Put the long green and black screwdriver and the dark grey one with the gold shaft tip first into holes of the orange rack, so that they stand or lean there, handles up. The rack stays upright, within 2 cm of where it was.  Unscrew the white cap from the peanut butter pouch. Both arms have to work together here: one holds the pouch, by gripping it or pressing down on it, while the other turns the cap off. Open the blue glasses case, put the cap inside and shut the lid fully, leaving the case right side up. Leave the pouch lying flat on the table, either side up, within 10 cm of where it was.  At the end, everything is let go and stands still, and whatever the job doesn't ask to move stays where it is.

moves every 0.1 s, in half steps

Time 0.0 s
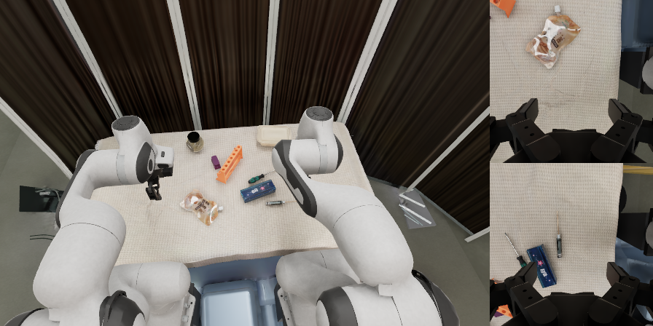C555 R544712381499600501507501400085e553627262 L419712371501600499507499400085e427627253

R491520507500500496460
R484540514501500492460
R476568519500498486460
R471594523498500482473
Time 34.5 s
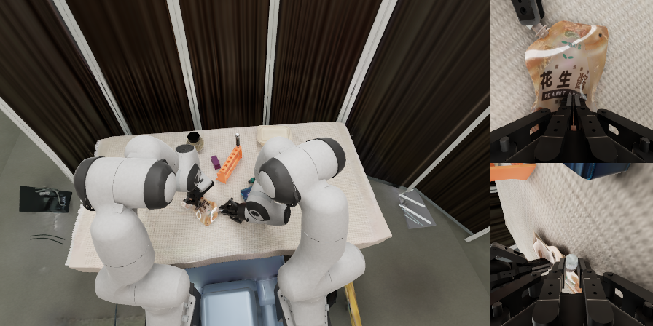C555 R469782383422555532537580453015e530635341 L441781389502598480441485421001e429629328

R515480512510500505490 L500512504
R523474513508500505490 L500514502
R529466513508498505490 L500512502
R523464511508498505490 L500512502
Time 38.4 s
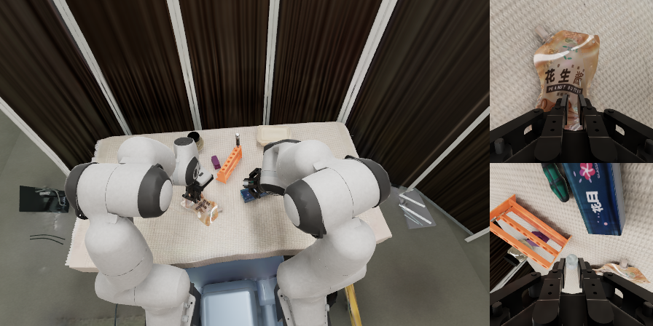C555 R496758403437567539496547412015e542622317 L441772390502598480444484418013e429626322

R573456494477536504490 L551432514508474497540
R562462489482532502490 L563432515509472495540
R560466484484530502490 L579444517509470493540
R558468482486528502490 L588458520507468491534
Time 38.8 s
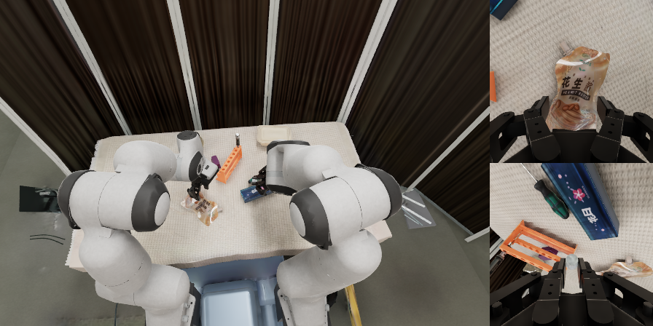C555 R506753404443571541478534409015e545620310 L450761393505599485458489410065e430623314

R558468480486528502490 L594470522507468491523
R546474483490522501490 L572482520505476492512
R547474479490522503490 L574490524505476492500
R547476477490524503490 L581494531507472491500
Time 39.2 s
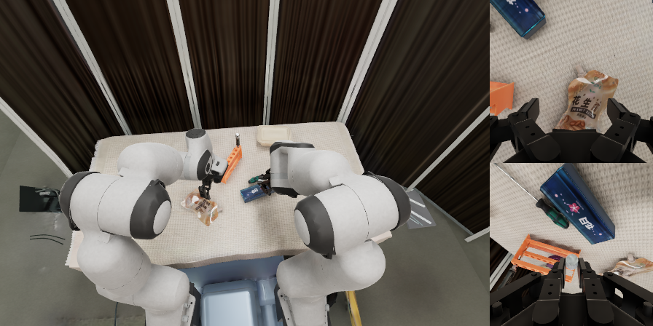C555 R512751402447574541466526410015e547620305 L461758394508599488470491405082e431623311

R555476474488528503490 L593494536507468489500
R545478479492522501490 L577500533507476491500
R545480473492524501490 L581506535507476491500
R546482469492526501490 L586514538507472489500
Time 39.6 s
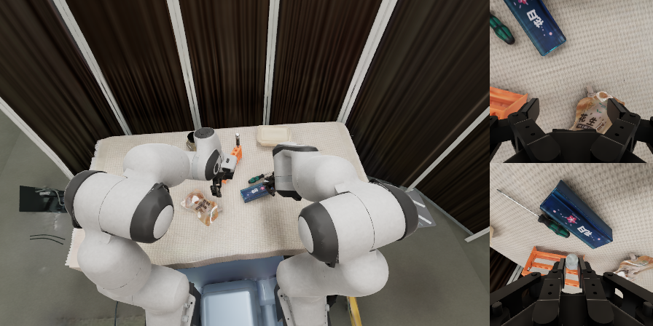C555 R519750400451576542455519413015e548619301 L472755396512599493482495402082e433623311

R550484463490528503490 L598520541505468489500
R541484470494522501490 L580522537503476488500
R540486466494522503490 L584528539503474488500
R540490462492526503490 L588532542503472488500
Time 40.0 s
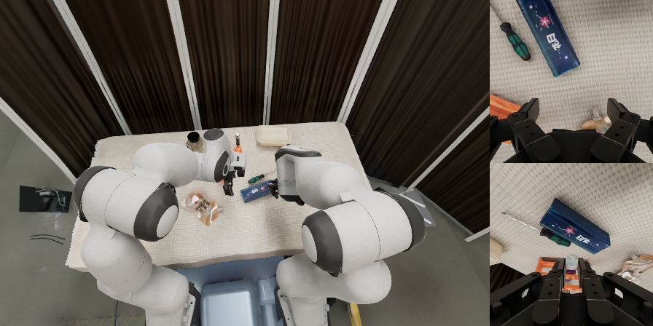C555 R524750397454578543445513418015e549619296 L483755398515599497495498400082e435624314

R543494454490530503490 L598536545505468487500
R536492464494522501490 L582532537503476488500
R531496459494522501490 L584538537503474488500
R529498457494526501490 L586544540503472488500
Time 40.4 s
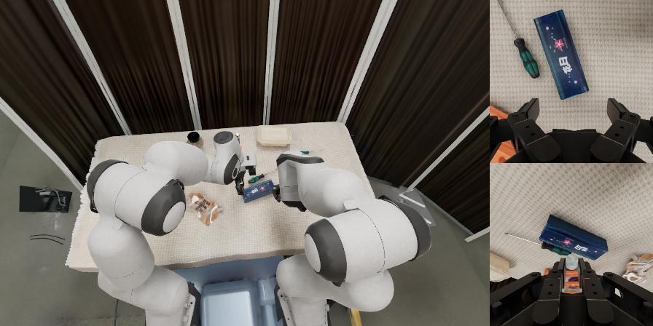C555 R528752392458580543435507424015e550619292 L494758400519598502508500400082e439626318

R531504451492530503490 L594550542504468486500
R522500460496524502490 L576544536501476488500
R514502459498524502490 L571554534502476486500
R510500463498524502490 L561556535501476488500
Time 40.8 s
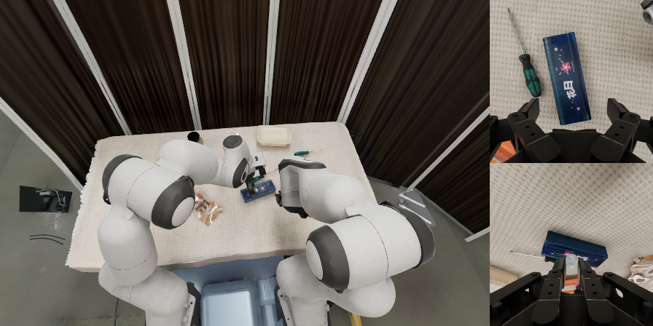C555 R532754387462582543427502432015e550620289 L504762403522597505520501402082e443629324

R506502464498522502490 L555558534503476488500
R504500466498520502490 L551554532503480488500
R503498472500516500490 L543546529503484490500
R500494480502512498490 L533542526501486492500
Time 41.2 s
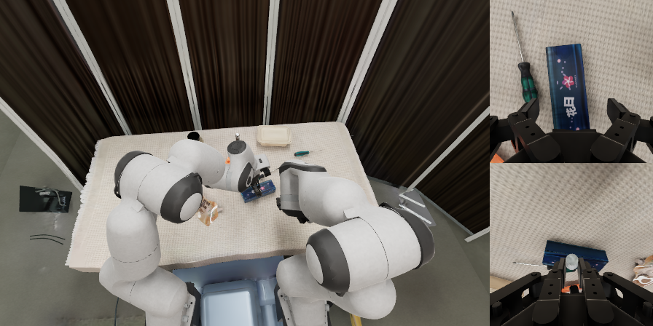C555 R533756383464582544421499438015e550620288 L509768404525597508528500404082e446633328

R500490486502508498490e519504474 L525540525501486492500
R497488490504506498490e521504476 L521538524503488492500
R497488490504504498490 L519538524503488492500
R499486492504504500490 L520538522503490492500
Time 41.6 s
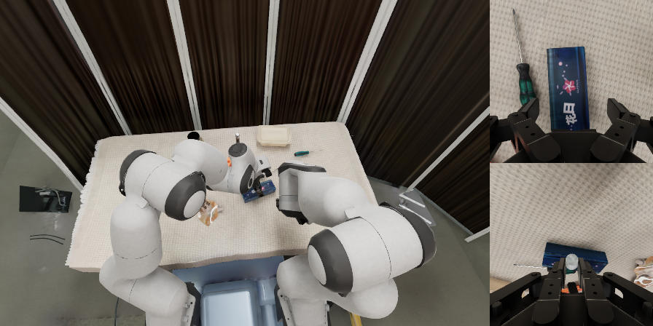C555 R532756382465583544421499439015e551620288 L511771405526596509532500405082e448635331

R501486492504504500490 L520538520503490492500
R501488494 L518534520503490492500
R499490494 L516530520503492494500
R499494494 L514524522503494494500
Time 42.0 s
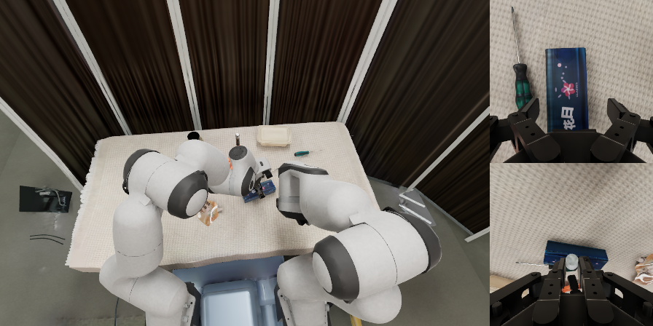C555 R532755382466582546420500440015e553620286 L512773405527596510534500406082e449636332

L512520521502494496500
L512516521502494496500
L512516519502496496500
R502504502 L510518519502496496500
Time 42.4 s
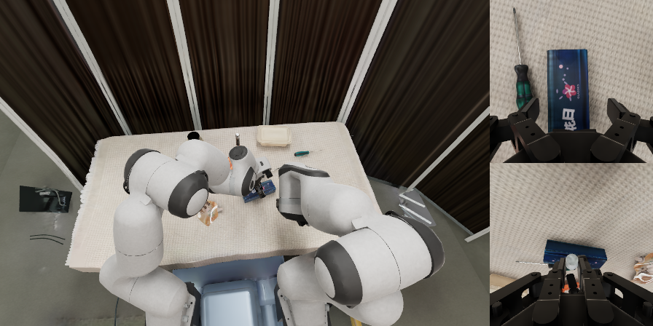C555 R532754381466582546420500440015e553620284 L512774405527596510536500407082e449636333

R502504502 L508518517
R500504502 L507516513
R500504502 L505510507
R500504502 L504502502
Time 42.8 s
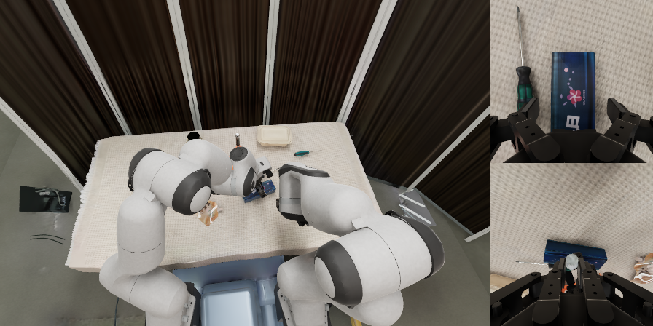C555 R532754381466582546420500440015e553620284 L513777407528595511538500407082e450639335

R500504502 L502494500
R500504502 L498492498
R500504502 L496492498
R500504502 L496494496
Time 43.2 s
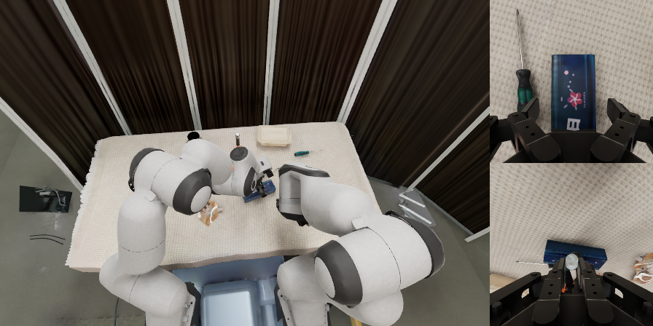C555 R532754381466582546420500440015e553620284 L514777408528595511537500407082e450639336

R500504502 L496494496
R500504502 L496494496
R500504504 L496494496
R500502504 L494494495
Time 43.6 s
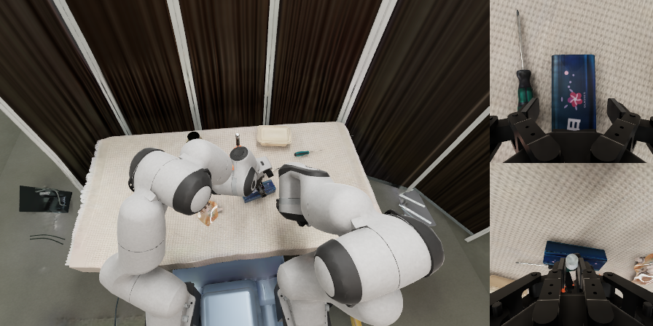C555 R533755381466582546420500440015e553620285 L514776408528595512537500407082e450639336

R500500504 L494494495
R499500506 L494496495
R500498504 L495500493
L495502493
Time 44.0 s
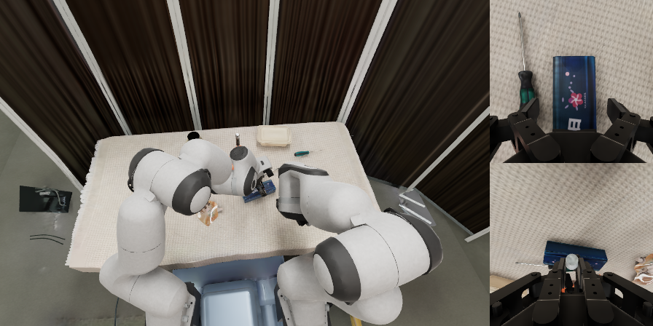C555 R532755382466582546420500440015e553620285 L514776408529595512537501407082e450638335

L495502493
L496500496
hold
hold
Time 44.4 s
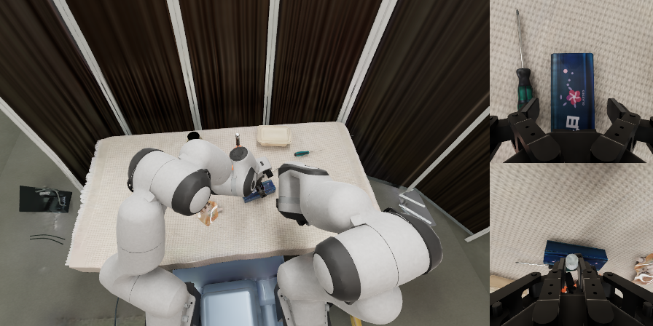C555 R532755382466582546420500440015e553620285 L513776407528595512537501407082e450638335

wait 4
L496504500
L494506499498496500500
L494506499
L496506502
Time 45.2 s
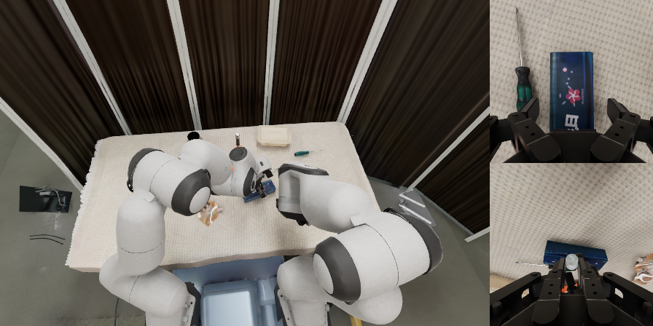C555 R532755382466582546420500440015e553620285 L513776407528595511537500407082e450638335

L496504502
L498504504
L498504504
L498504504
L498504504
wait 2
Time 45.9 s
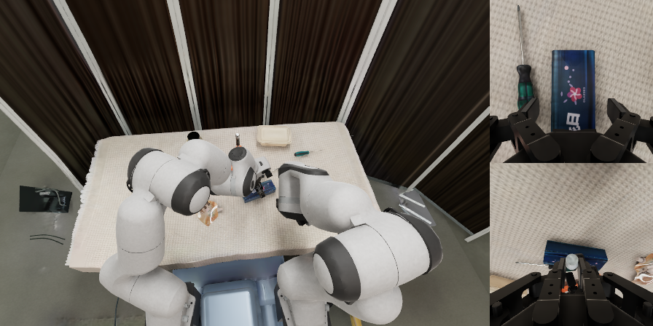C555 R532755382466582546420500440015e553620285 L512776407528595511538500407082e450638335

hold
L502502500
L504502500
L504502500
L504502500
L504502500
L504504500
L504506500
L504504500
L504504500
L504502502502500498460
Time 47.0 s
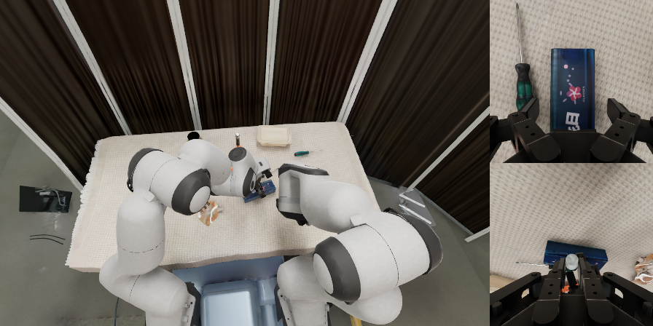C555 R532755382466582546420500441015e553620285 L512777407528595511538499407082e450638335

L504500502502500498460
L504500504502500498460
L501500506502500498460
L500500504502500500460
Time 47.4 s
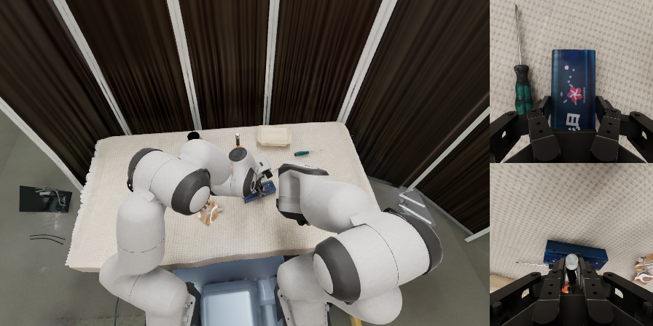C555 R532755382466582546420500440015e553620285 L513777406528595511538499407054e450638335

L500500504502500500460
L500500504502500500460
L500500504
hold
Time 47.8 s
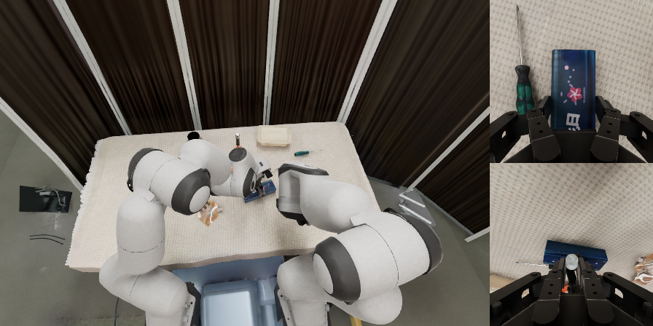C555 R532755382466582546420500440015e553620285 L513777407528595511538500407054e450638335

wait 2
L503492494496496500490
L503482488492494497490
L510480485487490495490
L516476482481488492490
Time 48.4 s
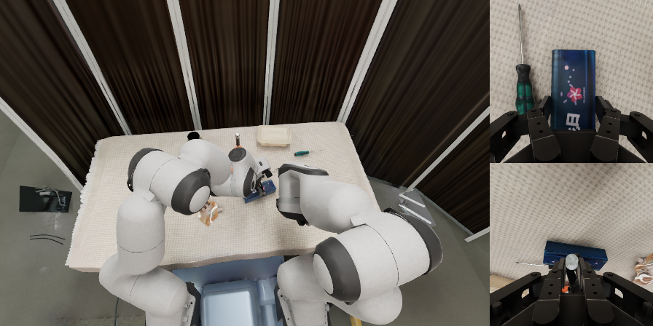C555 R532755382466582546420500440015e553620285 L513776407529595511541498409054e449638336

L520476480477488491490
L522476480473488489490
L524478481469488487490
Re511500507 L526480483467490484490
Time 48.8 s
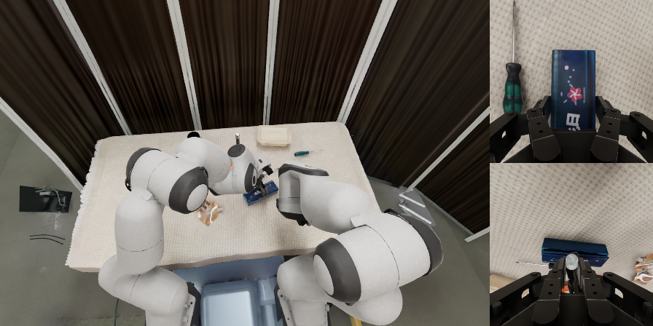C555 R533755382466582546420500440015e553620285 L515775404534594502547486413054e448638336

Re513500507 L526482485466490482490
L527484489464492480490
L527486491464494476490
L527486491463494474490
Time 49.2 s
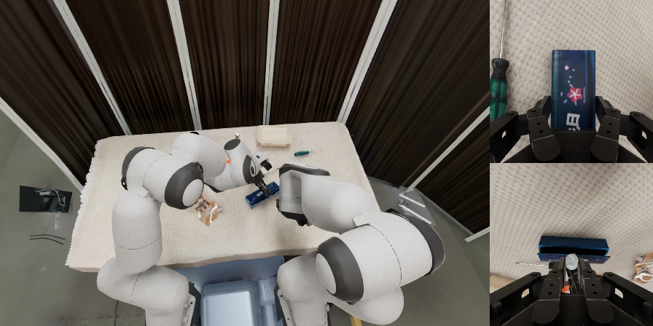C555 R532755381465582546419499441015e554620285 L517774402540591492551470419054e445639338

L525484493463496474490
L523482492463496472490
L523480494465498472490
L521480494467498470490
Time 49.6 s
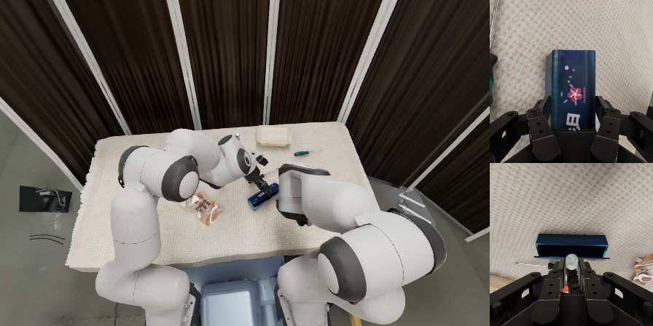C555 R532755381466582545420500440015e555620286 L519773401552582477550449430054e441642343

L521480496467500470490
Re511500509 L519480496469500470490
Re511500509 L517482496469500470490
L516482498471500473490
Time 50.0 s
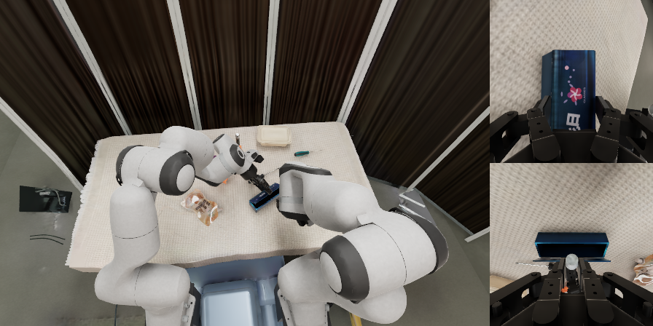C555 R533755381466582545420500440015e556620286 L520772401561573469547435440054e437645347

R498498504 L514482498473502473490
R500500504 L514484498475502473490
R493512509 L510486497478504478490
R488522515 L507490495480504480490
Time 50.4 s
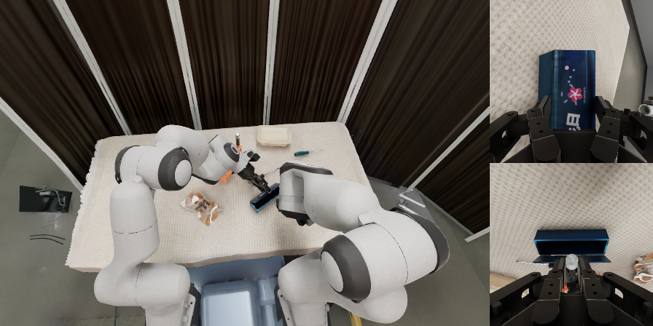C555 R532754382466581547420500440015e556620287 L519772401568562461541424450054e434650352

R486530519500500498490 L505492494482504484490
R488534515 L505492492487504487490
R488540517494498499490 L507494493491504491490
R492540517494500499490 L507494491495504493490
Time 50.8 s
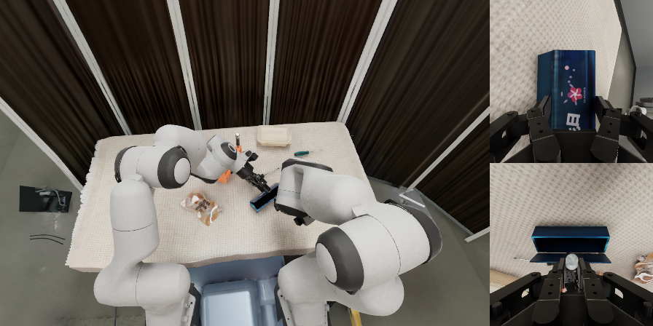C555 R530756383465581548420502440015e554620290 L519771402571557459538420454054e432652354

R494540517494500499490 L507494491495504493490
R494538515 L507494491495504493490
R492538515 L507494493497504494490
R492538515 L504494496498504496490
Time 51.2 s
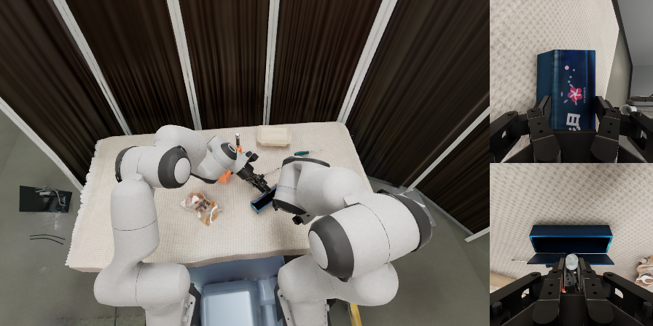C555 R529758385466581547421502439015e552619295 L520771401571556457536419455054e432652354

R495534513 L502494500
R497530510 L500494500
R499524508 L500494502
R499522506 L498494502
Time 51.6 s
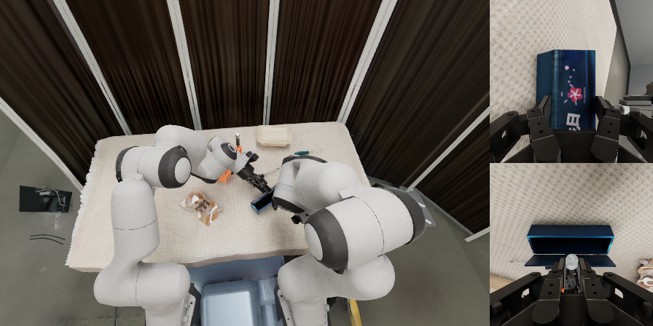C555 R529760386466582547421502439015e550619299 L520771400571554456535418455054e432653355

R499520506 L498494502
R500520504 L498496502
R500518504 L498496500
R500516502 L496498500
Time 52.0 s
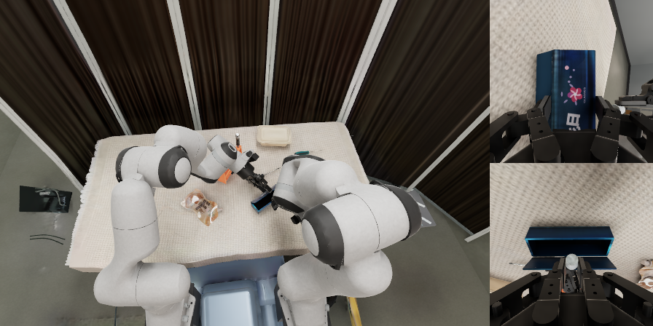C555 R528761386466582546420501439015e549619301 L521771401572554456534418454054e432653355

R500510502 L496498500
L496498500
L496498500
R500494500
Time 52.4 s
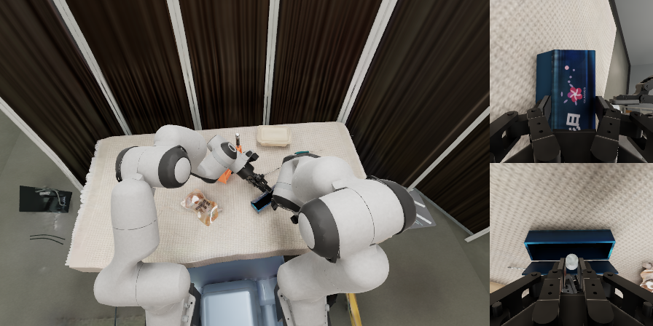C555 R528763386466582545420500440015e548619304 L520771401572554456535418454054e432653355

R500492498
R500494498
R500494498
R500494498
R500494498
R500494498 L498500496
R500494498 L498500496
R500494498 L498502496
R499508506 L498502496
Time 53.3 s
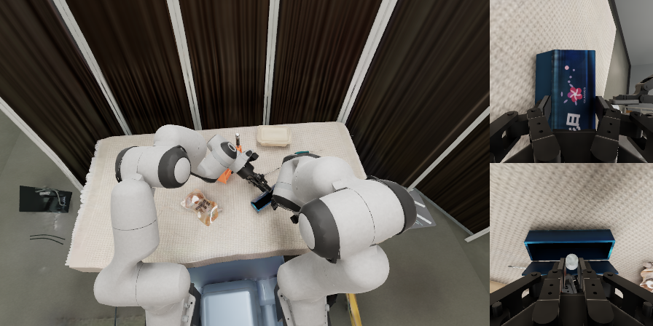C555 R528762387466582546420500440015e548619304 L520770401572555456534418454054e432653355

R498524514498500498490 L498502496
R494540521 L498502496
R489554531 L498502496
R484568534494500499490 L498502496
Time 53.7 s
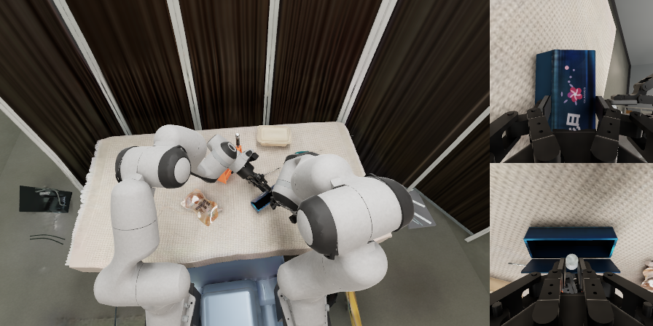C555 R527764389466581548420502440015e547620307 L520770401572555456534418454054e432653355

R482578536492500499490 L498502496
R482580534492500499490 L498502496
R482578532492500497490 L498502496
R485570529494500497490
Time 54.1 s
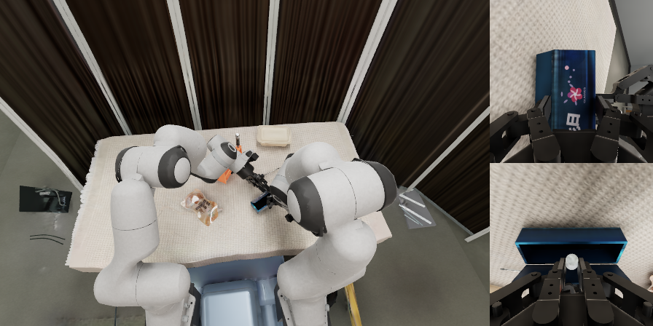C555 R524770392465581547420501440015e544622318 L520771400571554456535418454054e432653355

R485560525
R488550519
R488542515
R491534509
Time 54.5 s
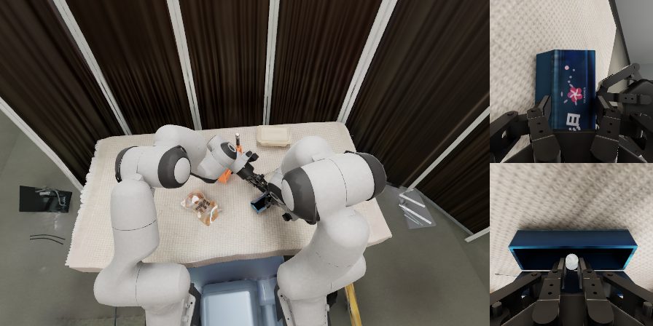C555 R523775395466581547420501440015e542624324 L520771400571555456535418454054e432653354

R493528505
R494526503496498500517
R494524501496498502517
R496524502496498500517
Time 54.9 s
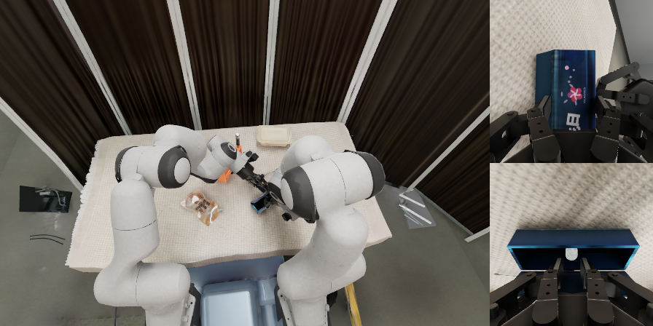C555 R522775395466581547420501440023e542624325 L520771400571555456535418454054e432653354

R496526502496498500509
R498524502
R498520502
R500512502
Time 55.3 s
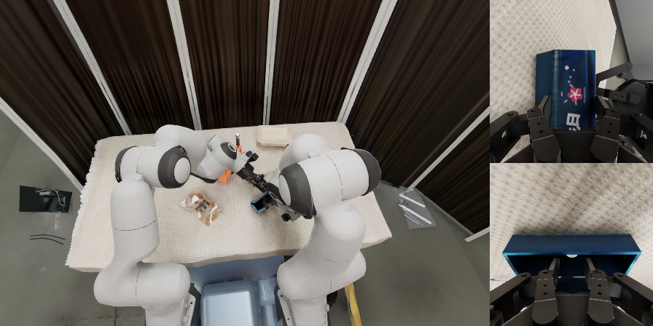C555 R522778395465582546420500439032e541626328 L520771400571555456535418454054e432653354

R500504502
hold
R500492500
R500492498
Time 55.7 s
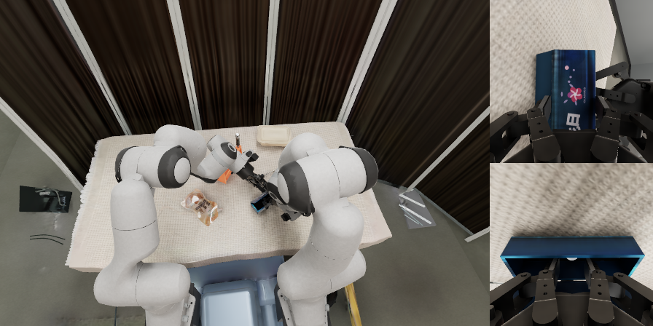C555 R522779396466582545421500439032e541626329 L520771400571555456535418454054e432653354

R499486494
R497482490502500502500
R502474484
R504466478
R509454471
R514444463
R519430456502500504500
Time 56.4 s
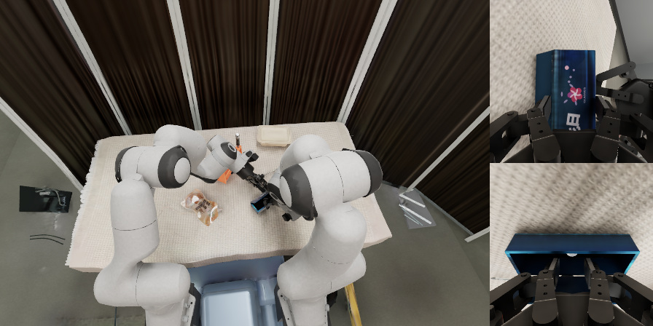C555 R523776394465582546421501439032e542624325 L520771400571555456535418454054e432653354

R522418450504502504500
R523406440506502505500
R523398432505502507500
R538392430502502502500
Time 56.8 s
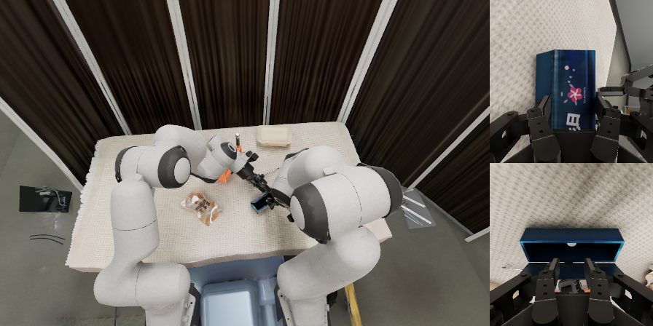C555 R527766390465582546421501438032e547621310 L520771400571555456535418454054e432653354

R552388431498502500500
R540414446
R519440458e572512371
R504470464501502506500
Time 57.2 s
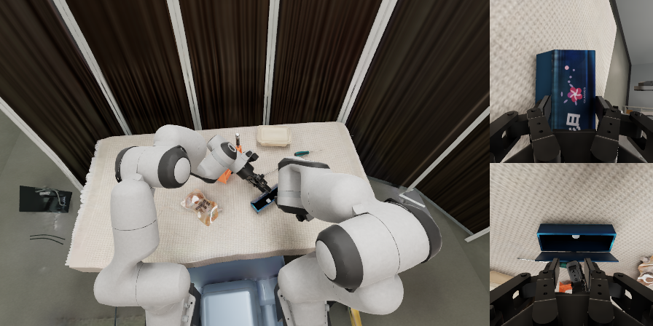C555 R532754385467582546421502439032e555620291 L520771400571555456535418454054e432653354

R501490472
R502500478
R502502482
R502500484
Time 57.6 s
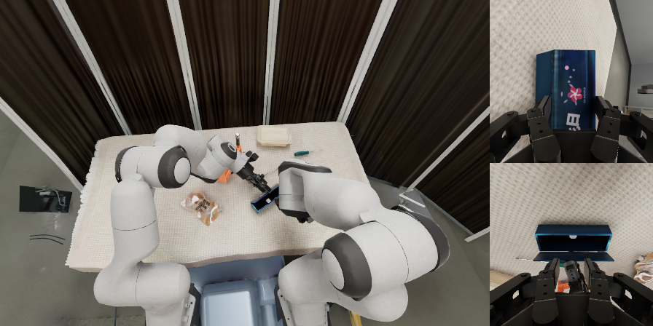C555 R532754383465582545421501439032e557620287 L520771400571555456535418454054e432653354

R502498486
R499496490
R498494496
R500494498
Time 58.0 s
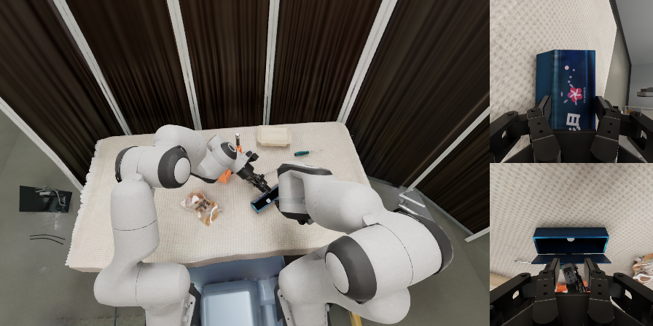C555 R532754382465582545421500439032e558621286 L520771400571555456535418454054e432653354

R502496500
hold
hold
hold
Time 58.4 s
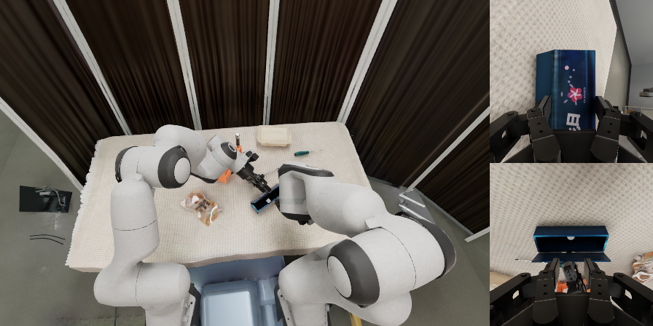C555 R532753382465582546421500439032e559621284 L520771400571555456535418454054e432653354

hold
hold
R499496524496500498540 L495500493505500507490
R499490548494500495540 L488502485511502511490
R503482569493502493540 L484502482511502511490
